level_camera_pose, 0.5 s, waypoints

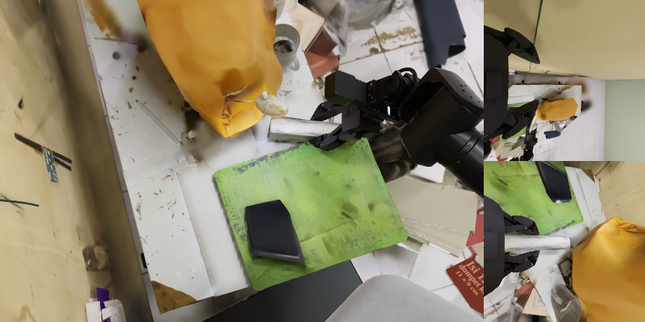R 153 977 321, -53 85 2, 8 3 100, 40. L -293 369 159, -17 82 55, 95 0 30, 92. Camera 1029, 0 97 25, 100 0 0
R538744330447585502508503600040 L427592290483582555595500530092

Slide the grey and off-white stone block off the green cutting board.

R534744341447585497495500600000
